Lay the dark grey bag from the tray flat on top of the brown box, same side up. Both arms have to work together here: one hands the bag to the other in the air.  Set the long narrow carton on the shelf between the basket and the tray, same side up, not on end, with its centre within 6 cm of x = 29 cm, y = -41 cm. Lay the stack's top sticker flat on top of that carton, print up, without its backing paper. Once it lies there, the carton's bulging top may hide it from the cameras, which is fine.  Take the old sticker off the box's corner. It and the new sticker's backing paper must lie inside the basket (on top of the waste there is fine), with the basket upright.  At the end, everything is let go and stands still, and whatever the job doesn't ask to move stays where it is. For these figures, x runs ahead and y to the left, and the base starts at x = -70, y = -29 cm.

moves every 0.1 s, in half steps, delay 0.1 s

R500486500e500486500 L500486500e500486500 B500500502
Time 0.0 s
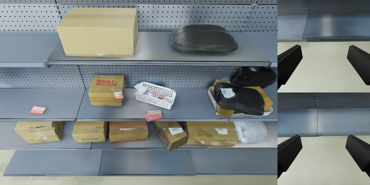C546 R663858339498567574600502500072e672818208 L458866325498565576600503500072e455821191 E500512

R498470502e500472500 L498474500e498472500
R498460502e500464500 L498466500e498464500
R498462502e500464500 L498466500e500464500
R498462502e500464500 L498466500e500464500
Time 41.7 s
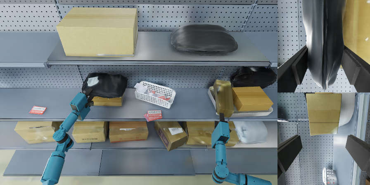C546 R620697392528500596500600500072e667702288 L433678424533499594499600501046e416685277 E500512

R519500536 L498500500500500500523
R519498544 L498498500500500500507
R518498546 L496500486
R514498545e503472526 L491500473
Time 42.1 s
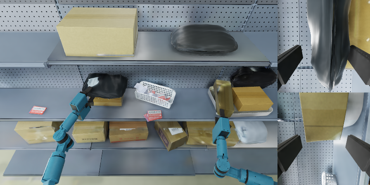C546 R623698400527500596501600500072e669700291 L433677424533498594500600502072e416686276 E500512

R511496539e503472526 L482502454
R510494533 L476502438
R506496517500500500460 L482504454
R501498506500500500460 L491504475
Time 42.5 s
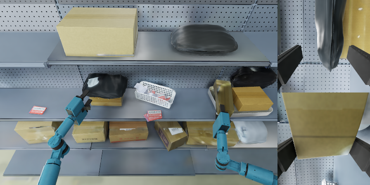C546 R626698407527500596500600499072e669696294 L430677416534498594500600502072e415687269 E500512

R500500500500500500460 L497500490
R500498500500500500460
R500498500500500500460
R500500500500500500460
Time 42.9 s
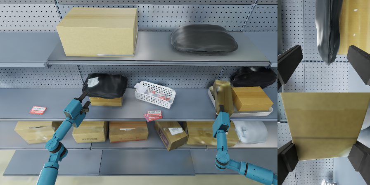C546 R626698408527501596500600499060e669695295 L429678412533498594500600502072e414687266 E500512

R500486500 L512502499500502500492
R500470500 L526506497500502500492
R485462496500498500490 L560514493500504500500
R473462493500496500490 L587522489498506500500
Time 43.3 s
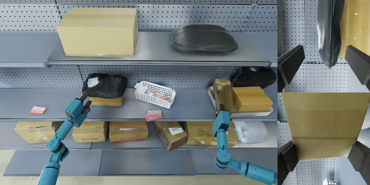C546 R625694407527501596500600499060e669695295 L433677412534498594500600502065e415688265 E500512

R442482485502488500490 L609528487498508498500
R414500476502484500490 L623530485500510498500
R404508471500482500490 L629530486500510500500
R400510470498482500490 L629530486500510500500
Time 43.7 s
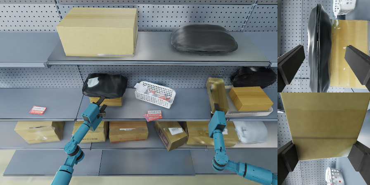C546 R612691404518500598500600500060e665693295 L456684409540499592500600501064e419695264 E500512

R402512470500482500490 L629530484498510500500
R400512470500482500490e461488493 L629528484498508500500
R423520477500486500490e469488496 L630526488496508500500
R442522485502488500490 L630524492494508501500
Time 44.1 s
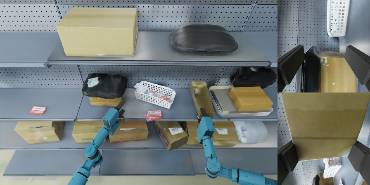C546 R592695398505501600500600499060e657693293 L484691406545501589499600499064e424699269 E500512

R467530490500494500490 L625512515477502509500
R483536494 L619500534460494517500
R494540497 L594480545453492526500
R498542498 L577472551447488527500
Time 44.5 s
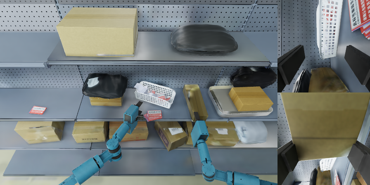C546 R585702397502501600500600499060e653693291 L509695410542525587492597476064e423683292 E500512

R500536500 L556468546447486525500
R498528500 L554476534446486521500
R500516500500498498514 L536494514439484516500e605426600
R500502500502498498514e501504496 L530506494435482508500e607448579
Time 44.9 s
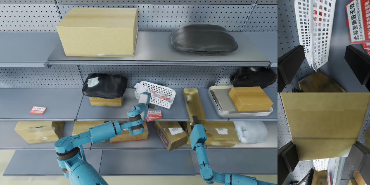C546 R585709396501501600500600499060e652692291 L519695418524567570482574435064e436652325 E500512

R500502500500500500510e497506492 L520516483434480504500
R500506500 L516522480434480506500
L512524480436480506500e629486550
L513522478440480505500e644498542
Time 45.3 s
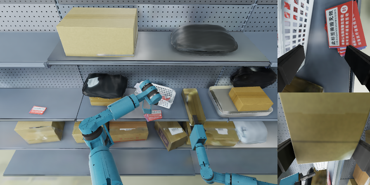C546 R585709396501500600501600500073e652693290 L520701414511595530491531405064e459642339 E500512

L518530482456486501500
L515530490472492501500
L505522495486496502500
Re501488508 L506514499e522534499
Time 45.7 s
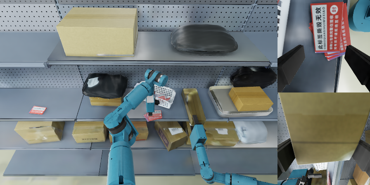C546 R586709396501500600501600500073e652693290 L522708411506600502500502400064e480642344 E500512

Re501488508 L500506500e510536497
R500496500 L508504497
hold
hold
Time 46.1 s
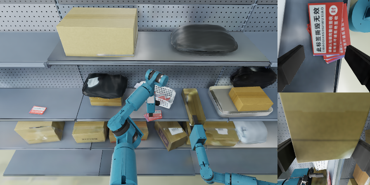C546 R585709396501500600500600500073e652692291 L522709411507600501500501400064e483646344 E500512

hold
hold
hold
hold
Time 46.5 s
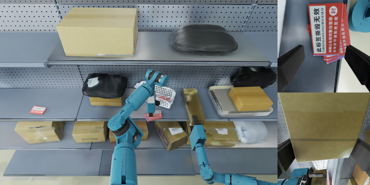C546 R585709396501500600500600500073e652692291 L522709411507600501500501400064e483646344 E500512

R499502490 L498506498500498500500
R500502482 L498512498502496498500
R499502462 L498518496502496498500
R499502446 L496524497500494500500e501534496
R499502460 L498520498e510530497
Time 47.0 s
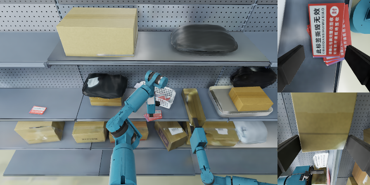C546 R585710390501500600500600500073e654693291 L522711411507600503503503400064e481648344 E500512

R501502480 L504516498
R507488493 L502512498
R512476501 L500510498
R523458505 L500508500
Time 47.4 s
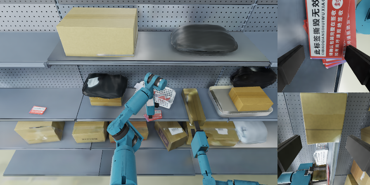C546 R585709386501501600500600499073e657695291 L522714411507600503504503400064e482652343 E500512

R531446506 L500506500e510514499
R525460505 L500504500500500500479e512514499
R512480502 L504502498500500500479
R504492501 L500500500500500500490
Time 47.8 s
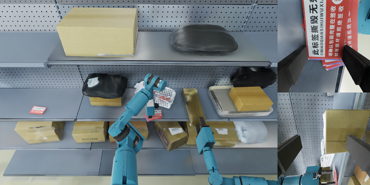C546 R590700387501500600500600500073e663693294 L521715411507600503504503400053e483654343 E500512

L500500500500500500491
L500498500500500500490
hold
hold
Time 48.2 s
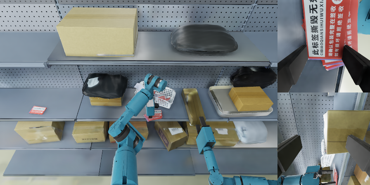C546 R590700387501500600500600500073e663693295 L521715411507600503504503400053e483655343 E500512

hold
L500500500500500500514
L500500500500500500505
hold
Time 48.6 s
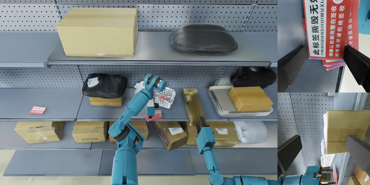C546 R590700387501500600500600500073e663693295 L521715411507600503504503400060e483655343 E500512

hold
hold
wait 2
L500500500496500500500
L500500500492500499500
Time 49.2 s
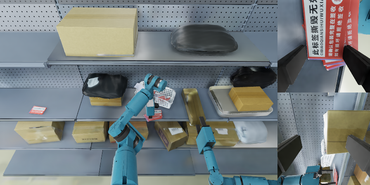C546 R590700387501500600500600500073e663693295 L521715411507600503504502400058e483654343 E500512

L500498500492500499500
L500500500494500501500
L502500500496500500485
L500500500498500500485
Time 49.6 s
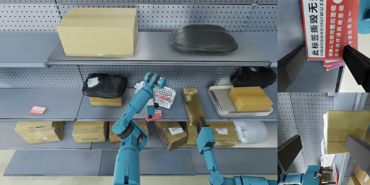C546 R590700387501500600500600500073e663693295 L521716411507600498504498400056e487651344 E500512

L500498500500500500491
L500498498500500500491
L500500500500500500491
hold
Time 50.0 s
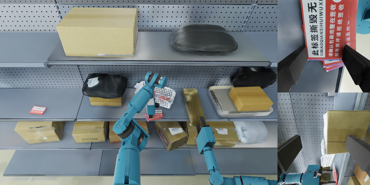C546 R590700387501500600500600500073e663693295 L522715411507600498504498400053e487651344 E500512

hold
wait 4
R499498512 L500488500
R499498524 L500478500
R500498534 L504468500500504500490
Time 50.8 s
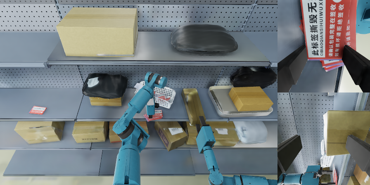C546 R591700389501500600501600500073e663692295 L522715410507600497504497400053e488650344 E500512

R501498538 L506460499500508500490
R501496542 L520470498500522500490
R501496542 L534482496500536500490e541488503
R501496540 L540488495500540500490e546492500
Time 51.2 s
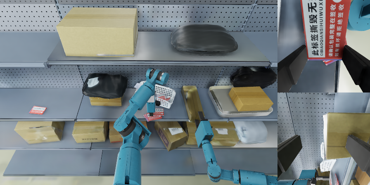C546 R591700397501501600501600499073e661690297 L524709410507600496491497400053e490646344 E500512

R501496540 L541492493500540498490
R499496526 L539494493500540500490
R499496512 L538494495500540500490
R499496490 L540492495500540500490
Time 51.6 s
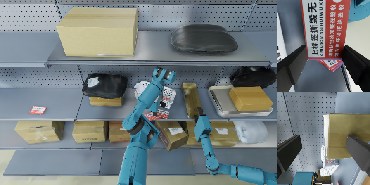C546 R591699404501501600501600499073e659688298 L532708408505600494461497408053e499643344 E500512

R499494474 L539492493500540500490
R494490448502498498500e517524488 L539492493500540500490
R491484427501496494500e524532483 L538494495500540500490
R485492439505488477500 L530494496500528500490
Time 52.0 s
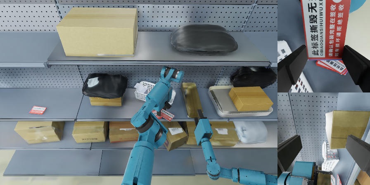C546 R589697396500499600503600501073e662689297 L540707407504600492435497424053e508638344 E500512

R477494460511478460500 L520494496500518500490
R473496477515470444500 L510496499500510500490
R470494488518466433500
R471494492519464429500e572474527
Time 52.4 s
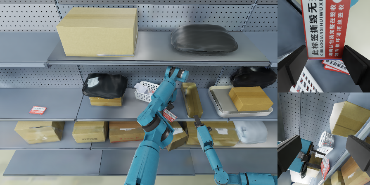C546 R583696387480494598535593512073e672689300 L544706406503600492426497433053e513635343 E500512

R469494492519464429500e571474523
R473496491518464431500
R471494492518464431500
R471492494520464431500e546442529
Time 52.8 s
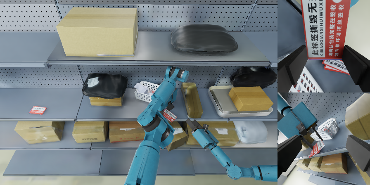C546 R575695385451500587570559539073e685680307 L544706406503600492426497433053e513635343 E500512

R469492494520464431500e535440524
R466494504515470442500
R459492513514474450500
R448496537508484469500e456496501
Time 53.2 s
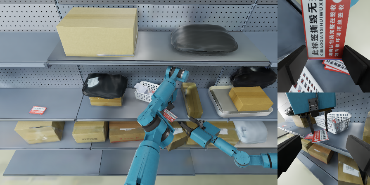C546 R568695384435518574576515563073e689668312 L544706406503600492426497433053e513635343 E500512

R436498556502492486500e427506497
R436504556
R444504551
R462516533
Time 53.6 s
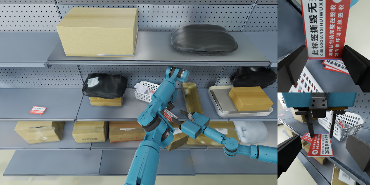C546 R556696396434524571574505568073e677669311 L544706406503600492426497433053e513635343 E500512

R476524519e456550471
R489518509e475544475
R494510499
hold
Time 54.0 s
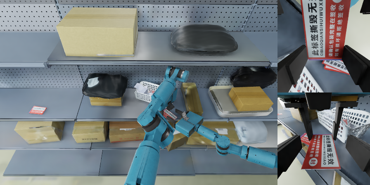C546 R551700399433524570573504568073e668675307 L544706406503600492426497433053e513635343 E500512

hold
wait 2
R490506503498500502495
R483512506495498505495
R481518506494498503495
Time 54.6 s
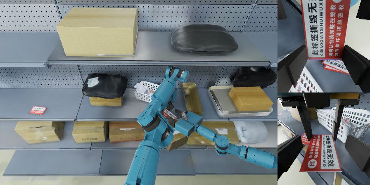C546 R550701400433524570573506568070e666676306 L544706406503600492426497433053e513635343 E500512

R485518508
R491514505
R494510503
R496504502500500500495
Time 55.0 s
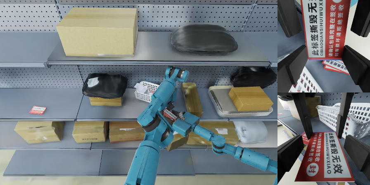C546 R548704401432525569573508568067e660679303 L544706406503600492426497433053e513635343 E500512

R498500500500500500495
R500500498500500500494
R500500500500500500494
R500500500500500500494
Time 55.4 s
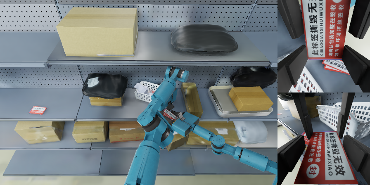C546 R547705401432525569573508568060e659680302 L544706406503600492426497433053e513635343 E500512

R500500500500500500494
R500498500500500500494
R500498500500500500494
R500500500500500500494
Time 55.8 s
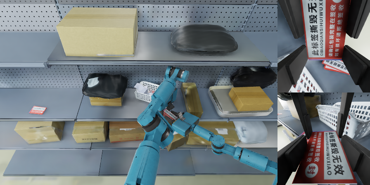C546 R547705401432525569573508568054e659680302 L544706406503600492426497433053e513635343 E500512

R500500500500500500495
R500498500500500500495
R500498500500500500507
hold
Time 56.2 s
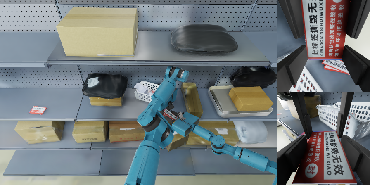C546 R547705401432525569573508568054e659680302 L544706406503600492426497433053e513635343 E500512

hold
hold
R502498498
R503498496
R505496493
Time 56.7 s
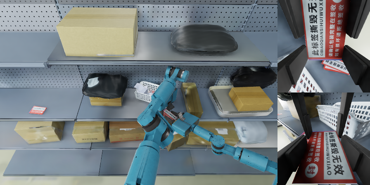C546 R548705401432525569573508568054e660680303 L544706406503600492426497433053e513635343 E500512

R507496493
R507496491
R509494491
R509494491
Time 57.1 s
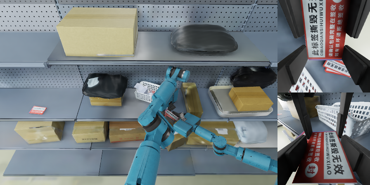C546 R550704400433525570573509567054e664679304 L546706405504600491426497433053e514635343 E500512

R509494491 L496500502
R509494489 L496500502
R511494489
R511494489e518508498
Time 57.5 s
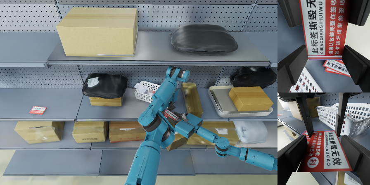C546 R551703398433525570573509568053e668678306 L545706405504600491425497434053e514635343 E500512

R509496489e516512496
R507498489
R509496491
R507496493
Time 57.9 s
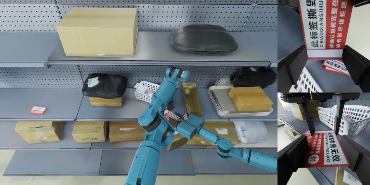C546 R553702396433525570573508568053e671679306 L545706406503600492426497433053e514635343 E500512

R505498493
R504498498
R504498498
Re499512494
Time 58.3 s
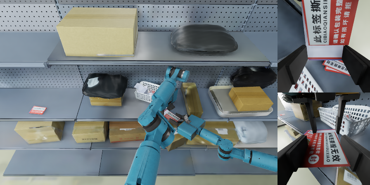C546 R553701394432525569572508568053e672679306 L545706406503600492426497433053e514635343 E500512

Re497512492
hold
hold
hold
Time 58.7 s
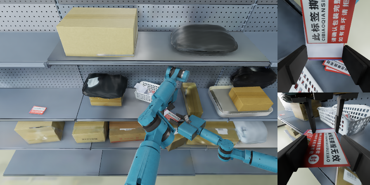C546 R554702394432525569573509568053e673680305 L545706406503600492426497433053e514635343 E500512

hold
hold
R505488493
R513478488
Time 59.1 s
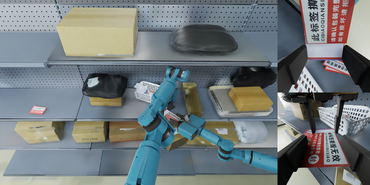C546 R554701394432525569572508568053e674680306 L545706406503600492426497433053e514635343 E500512

R529462488500504500500
R541450487500506500500e543490509
R559462523500520500500e522510497 L488492503506494497490
R572478560498534502500 L477486507513490492490
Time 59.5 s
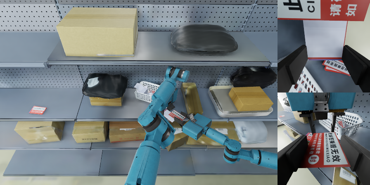C546 R561693393436525573576507565053e679677308 L545705407504600493426498432053e510638343 E500512

R579486581500540500500 L443480513526482485490
R586486590500544500500 L422466520538474479490e355622482
R586488590500546500500e448512486 L404462524543468476490e364618463
R579486587500544500500e436508486 L404458524545466472490
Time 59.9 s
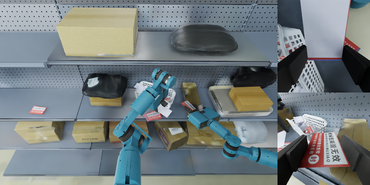C546 R580690411462525589592508537053e676678307 L533698411515597518439523424053e485658342 E500512

R554502564498532502500 L407458534543468474490
R538508548500522500500 L415460543543468476490
R522518532500512500500 L452472566530478484490
R506526519 L485486589517488492490
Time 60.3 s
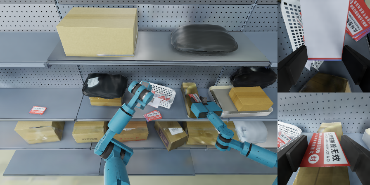C546 R591691424482525595598509516053e666678305 L514689420523583551465556425053e466673333 E500512

R502530514 L517488609507494495490
R499530510 L532494619
R498520504 L533498603498500500490
R500512502 L528504581496500502490
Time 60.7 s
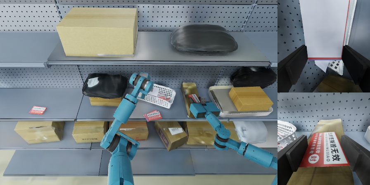C546 R592696427483525595598509516053e662678304 L517689442524579556470561427053e474665338 E500512

R500504502 L518522546488500503490
L510536519483500506490
L505540505483500508490
L504538500485500506490
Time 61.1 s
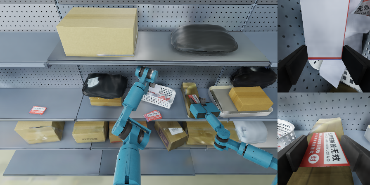C546 R592697427483525595598509515053e662679304 L520694451521584550468554422053e486651343 E500512

L502524500490500503490
L504506500494500503490
hold
L502496500e502500500
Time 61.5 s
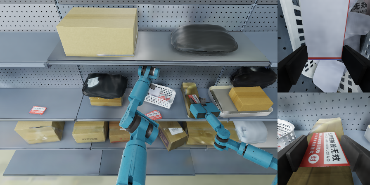C546 R592697427483525595598509515053e662679304 L520701451518589542466546418053e495640345 E500512

Le496508500
Re494492499
Re494484497
R500492498 L500494498
